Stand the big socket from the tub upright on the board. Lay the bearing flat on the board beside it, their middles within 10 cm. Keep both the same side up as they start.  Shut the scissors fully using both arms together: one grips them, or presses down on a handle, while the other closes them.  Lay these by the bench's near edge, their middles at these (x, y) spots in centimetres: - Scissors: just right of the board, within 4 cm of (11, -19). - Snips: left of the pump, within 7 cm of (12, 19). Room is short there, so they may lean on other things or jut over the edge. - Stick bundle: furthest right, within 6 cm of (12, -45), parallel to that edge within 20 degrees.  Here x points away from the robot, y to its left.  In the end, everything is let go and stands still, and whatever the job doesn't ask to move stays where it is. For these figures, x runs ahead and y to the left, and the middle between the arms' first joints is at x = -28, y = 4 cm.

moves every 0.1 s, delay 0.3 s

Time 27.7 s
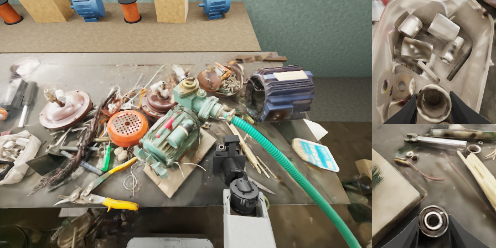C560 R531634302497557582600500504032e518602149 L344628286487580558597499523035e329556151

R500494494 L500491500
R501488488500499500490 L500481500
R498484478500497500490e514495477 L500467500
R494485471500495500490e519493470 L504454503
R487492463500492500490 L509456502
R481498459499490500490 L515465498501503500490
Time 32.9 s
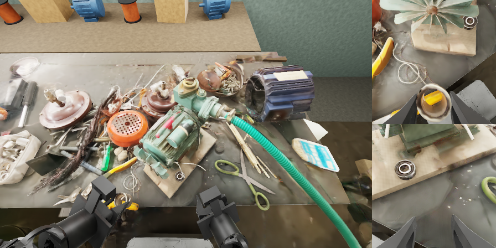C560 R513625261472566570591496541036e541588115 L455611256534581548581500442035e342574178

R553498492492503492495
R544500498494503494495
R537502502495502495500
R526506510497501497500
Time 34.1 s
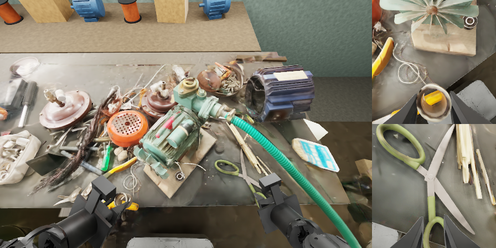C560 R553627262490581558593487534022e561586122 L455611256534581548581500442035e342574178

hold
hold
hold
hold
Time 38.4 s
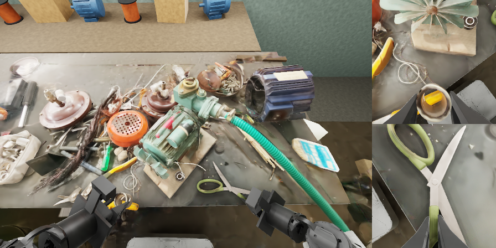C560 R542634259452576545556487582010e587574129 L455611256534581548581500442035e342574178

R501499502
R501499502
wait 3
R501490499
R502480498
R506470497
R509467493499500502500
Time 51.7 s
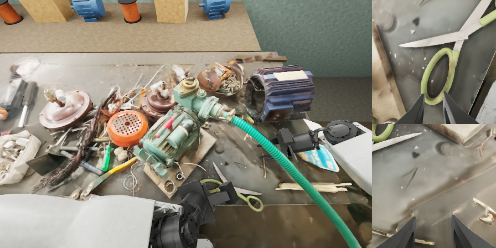C560 R566630296420560501499497600039e603564194 L512627264536583544539529413020e385570242

R506506510501500508500
R502507507501501505500e494500514
R499509506e498497510
R494504503
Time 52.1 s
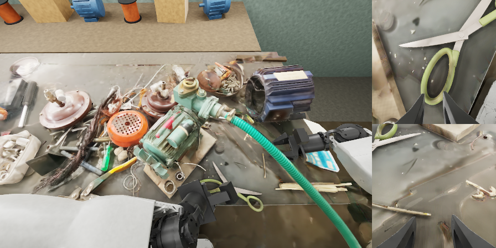C560 R572632297413549499498498600039e599567198 L512627264536583544539529413020e385570242

R491499503
R486499501
R483499498
R486500496
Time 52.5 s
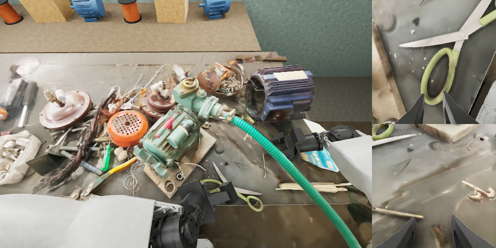C560 R569634299411546502500496600039e597567201 L512627264536583544539529413020e385570242

R488500496e506495497
R495499498e506494499
R501498499
R502498501
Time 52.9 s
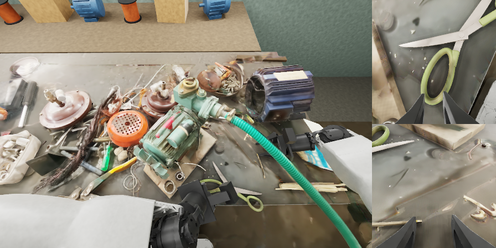C560 R563634299411545501499496600039e598568200 L512627264536583544539529413020e385570242

R501499501
hold
R501498501
R501498501
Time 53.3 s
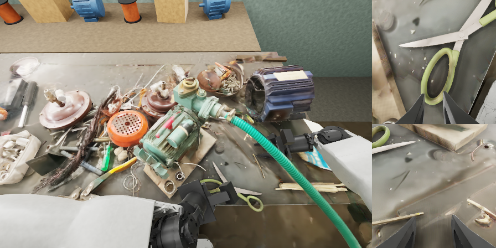C560 R562634298411546501499496600039e600566199 L512627264536583544539529413020e385570242

hold
R507493499
R513487498
R524479495500502499500
R531475492500505498500
R538474484499510496500
R539477479498513495500
R528486479498509496500e528469471
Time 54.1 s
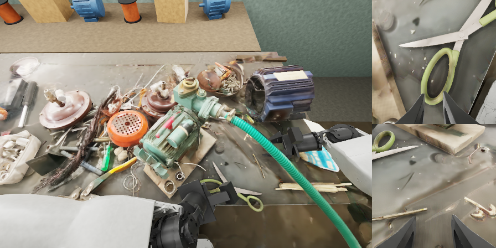C560 R568627297411546503501496600039e605561194 L512627264536583544539529413020e385570242

R526487479497509496500e526466472
R519487485498508498500
R519485482499508498500
R520488485498508497500
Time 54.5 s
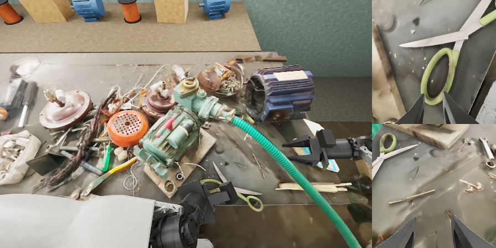C560 R580620291415551516517498598039e615549183 L512627264536583544539529413020e385570242

R519488481497509497500
R514487483498510497500
R512486481499509498500
R514489478498509497500
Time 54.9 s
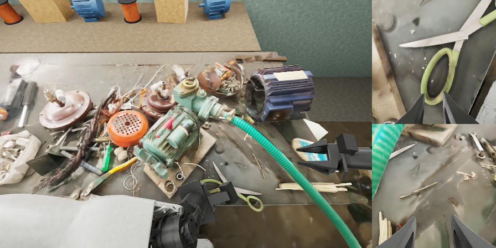C560 R587614286419553526529499596039e622536175 L512627264536583544539529413020e385570242

R509490481498509498500
R504491480498509498500
R501494483498507498500
R501494482498507498500
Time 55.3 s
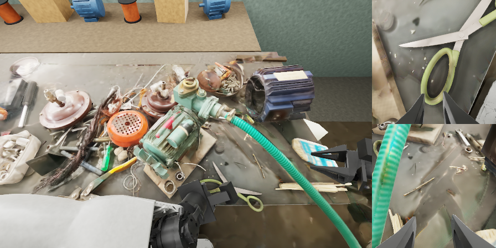C560 R590610281424554536542499591039e628521171 L512627264536583544539529413020e385570242

R501490482500510499500
R498490477499511499500
R500490478498511498500
R496487476499513499500
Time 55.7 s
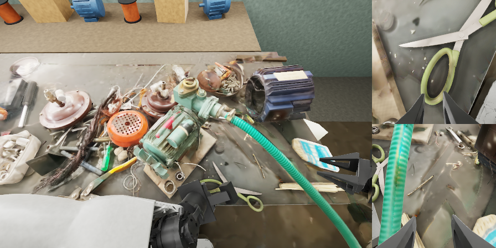C560 R590606274431555547555499583039e630500172 L512627264536583544539529413020e385570242

R497489482500511499500
R489492478499514499500
R485492479501522499500
R469497477500523502506
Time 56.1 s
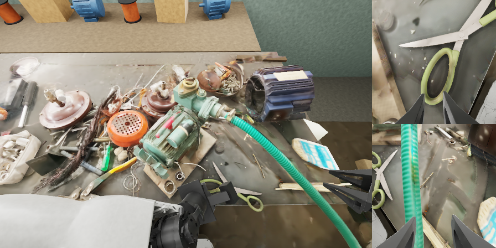C560 R589604264441558556569501572039e629483174 L512627264536583544539529413020e385570242

R464502484501523502506
R461508495502524503508
R457514495502524503505
R459516496501520504508
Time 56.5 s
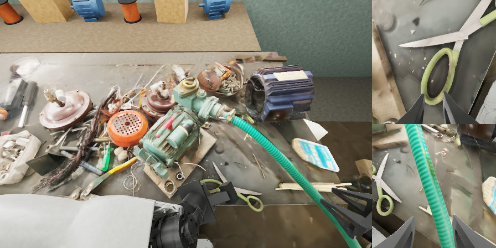C560 R583603258461558572587498549043e628477174 L512627264536583544539529413020e385570242

R468511498501513504506
R474510500501512503500
R483506503502512501500
R474512507502516502500
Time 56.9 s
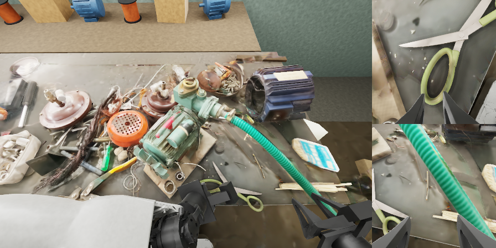C560 R568609256485555582598501517054e630494170 L512627264536583544539529413020e385570242

R466519509503521503500
R466526521504526503506e476613479
R465532531506529503506e461632479
R470538540506531503500e444646471
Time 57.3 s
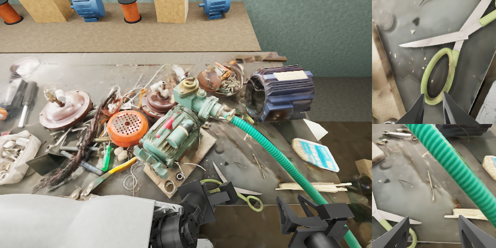C560 R564612258499554584600499501054e630508167 L512627264536583544539529413020e385570242

R472543549507533502500e416666453
R474544550507533502500e399669446
R477547549506534502500e382670442
R482547543505533502500e379659442
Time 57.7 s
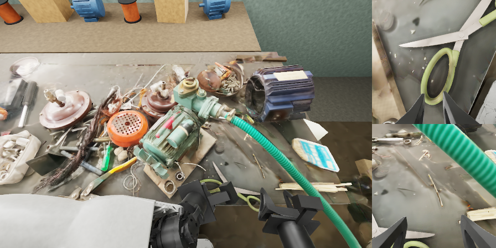C560 R558616264512550586599501486059e625529163 L512627264536583544539529413020e385570242

R487545540504532502500e376648444
R491540533503530502500e386629450
R495537526501527502500e396611455
R498534519500524501500e408593460
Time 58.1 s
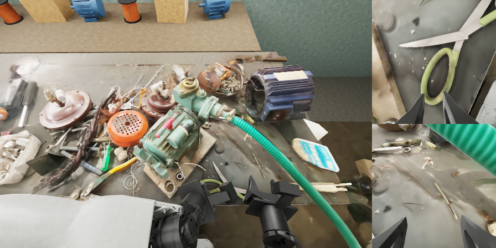C560 R554620272519546587597503477059e616549158 L512627264536583544539529413020e385570242

R500530513499521501500e420576466
R501526508499517501500e434560472
R501521504499513501500e448545478
R500517500498510501500e463530485
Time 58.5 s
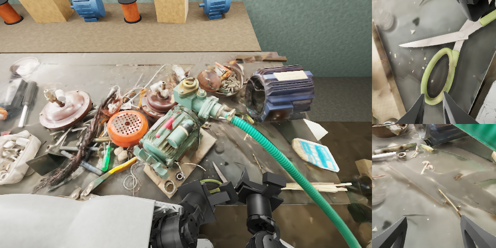C560 R552624278530543585594504465059e602567152 L512627264536583544539529413020e385570242

R499511498498506501500e479516491
R498505498
R502500500
R502499501
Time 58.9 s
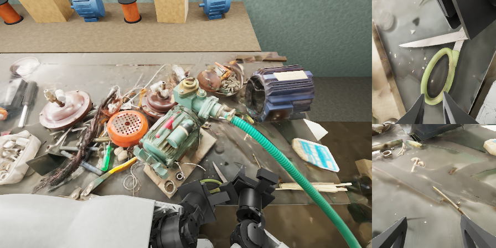C560 R552630279539545580589505454059e590578148 L512627264536583544539529413020e385570242

R502499501
hold
hold
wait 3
R502505501
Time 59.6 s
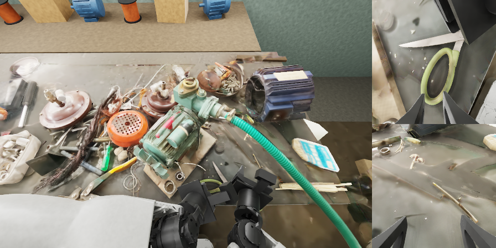C560 R552630279539545580589505454059e588580147 L512627264536583544539529413020e385570242

R505511503499500501500
R506513504e480512487
R505511503e473516482
R504508500
R501512494499501502500
R511506498501502499500e480509484
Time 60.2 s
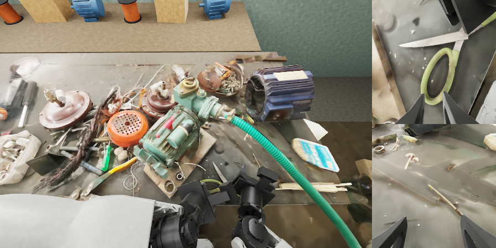C560 R556631282540544580589504454059e587580146 L512627264536583544539529413020e385570242

R517502502502502499500e475511483
R512506500502503500500
R503510498500502501500
R507505502501503500500e478510493
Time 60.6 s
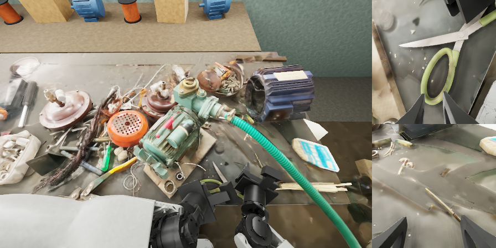C560 R563631284542541581588504452059e580584142 L512627264536583544539529413020e385570242

R509501505502503500500e474512492
R503504500
R492508496
R496505497
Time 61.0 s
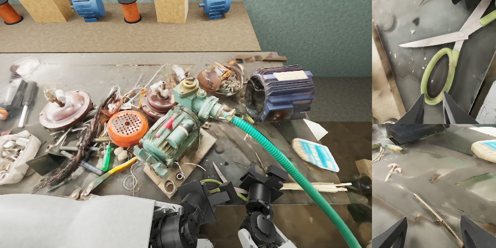C560 R565632284544539581587504450059e574587139 L512627264536583544539529413020e385570242

R499502499
hold
hold
R499493500
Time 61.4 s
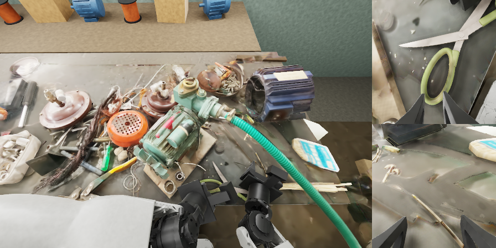C560 R564634284545540580586505449059e569589138 L512627264536583544539529413020e385570242

R498486501
R489486503499499501500e480508495
R481491505497498501500e470513497
R476502504497499503500
R472510504497498504500
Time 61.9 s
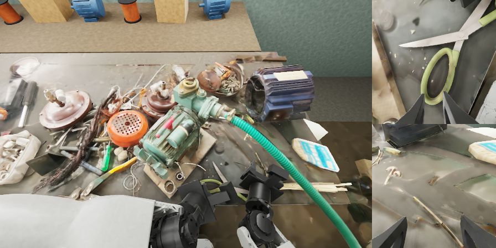C560 R564631284544541580586504450059e568589138 L512627264536583544539529413020e385570242

R487511504e475510500
R499510504e474509498
R505508500501502500500
R503506498501501500500
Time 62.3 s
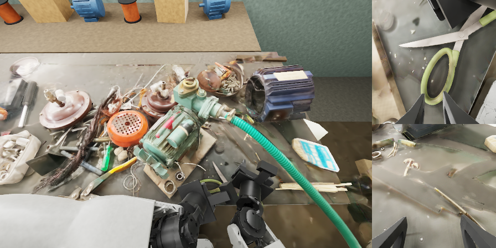C560 R556633286540545580588504453059e559593138 L512627264536583544539529413020e385570242

R510502498502501499500
R513503498502501499500e491501494
R515503497502502498500e489501494
R512504496
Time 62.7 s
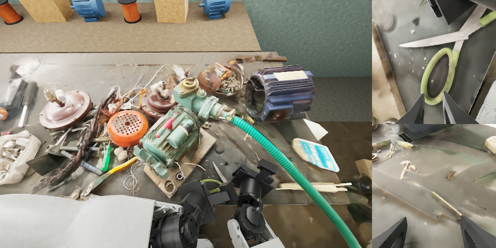C560 R558633287542543580587505451059e554595137 L512627264536583544539529413020e385570242

R500503498
hold
hold
hold
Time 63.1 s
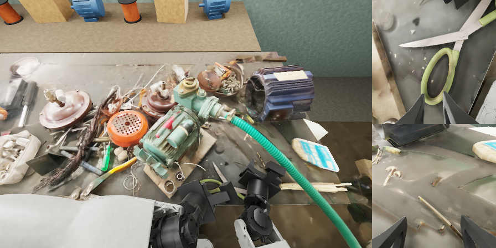C560 R564634286545540580586504449059e553595136 L512627264536583544539529413020e385570242

hold
R499492498
R498484497
R494483489498495499500
R492485482496491498500
R490489473492484497500e526479472
R488490469490480497500e535473470
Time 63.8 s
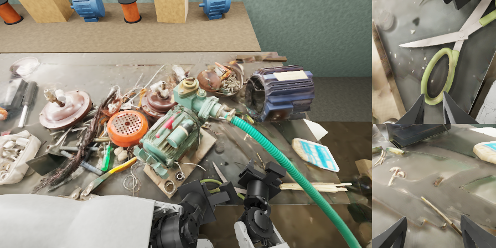C560 R562630285543541580587505451059e555593133 L512627264536583544539529413020e385570242

R487489468490478496500
R487490468489476495500
R490491472490473493495
R490493475491471492495
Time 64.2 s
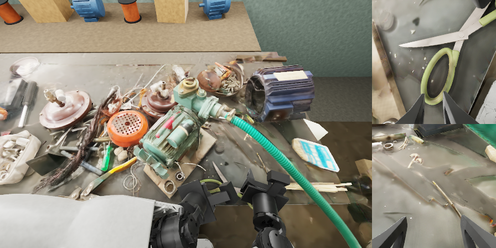C560 R555626274522551583597498476059e567584124 L512627264536583544539529413020e385570242

R489498479492468490488e568449512
R490500481492464488491e570445522
R490502483493461486487e572441533
R490504483493458485491e573436543
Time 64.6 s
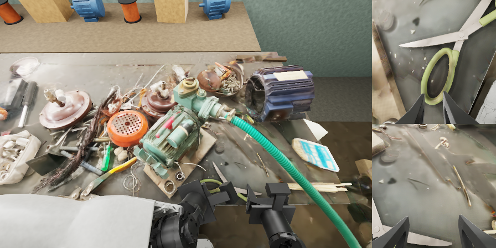C560 R552625266503558582600492503052e583572121 L512627264536583544539529413020e385570242

R489504483493457485488e569435550
R489505482493455485493e565434557
R489506482493458486492e557439556
R492506483493461486495e549444555
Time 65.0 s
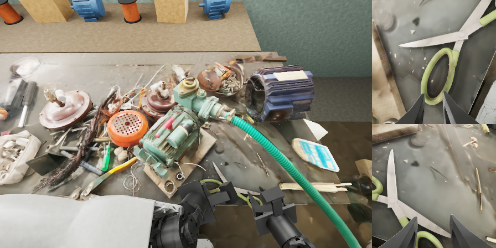C560 R548624263481564575591482538032e602557128 L512627264536583544539529413020e385570242

R495504486494468488495e538453548
R498502491496475491500e528463539
R501499498499485494500e517476526
R503498503501494497500
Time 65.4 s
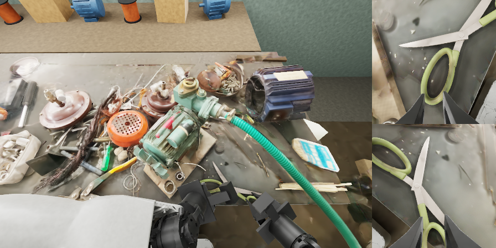C560 R544627257465571561571478567023e614545139 L512627264536583544539529413020e385570242

R500499502
hold
hold
hold
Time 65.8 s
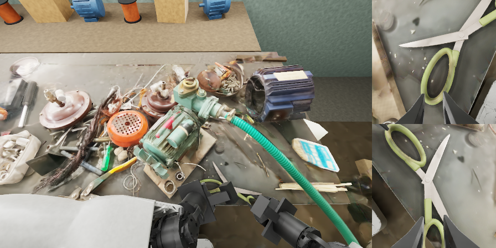C560 R544626257461574555560475576022e620538146 L512627264536583544539529413020e385570242

hold
R496505502
R493512503
R492514506
R495512510501500500500
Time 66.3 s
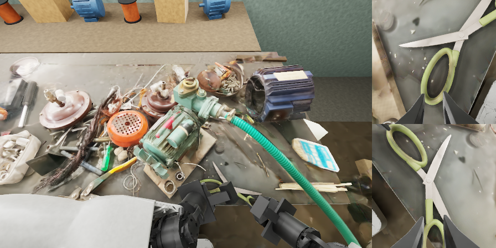C560 R544628256461574555559475577022e619539146 L512627264536583544539529413020e385570242

R498510510
R499508509
R499504506501501500489
R499502503500500500489
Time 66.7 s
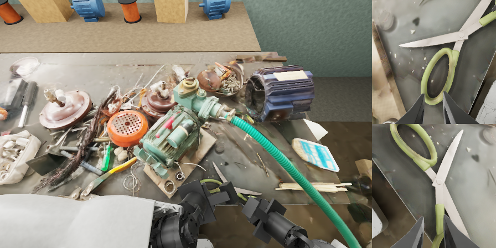C560 R541633257460574554559476577022e617545146 L512627264536583544539529413020e385570242

R500502501500500500484
R501501501500500500489
R501501500500500499491
R501501500499500499491
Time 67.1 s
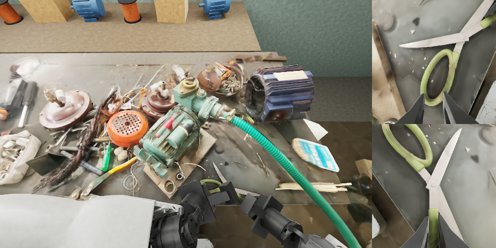C560 R541635259460573555559475577010e615548146 L512627264536583544539529413020e385570242

R501501500500500500491
hold
hold
hold
hold
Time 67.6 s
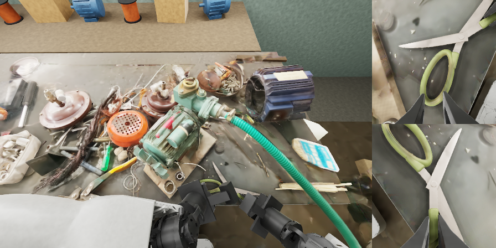C560 R541635259460573555559475577010e615547147 L512627264536583544539529413020e385570242

R501499501500498500491
R501498501500495500491
R503499502499490500491
R505500503500487499491
R506500505500487499491
R505501505500488499491
R504501503501493499491
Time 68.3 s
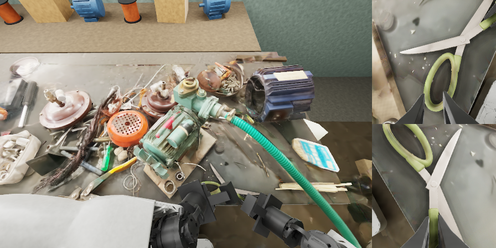C560 R541635259453573549549476583010e617546150 L512627264536583544539529413020e385570242

R503500502
hold
hold
hold
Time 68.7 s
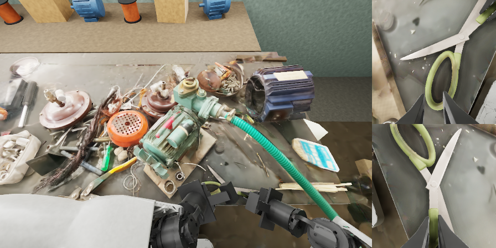C560 R542635261448573545541475588010e618544153 L512627264536583544539529413020e385570242

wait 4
L501502503502503500500
L502505505504506501500
L503507510507508501500
L505506513509510501500
L505506513508509500500
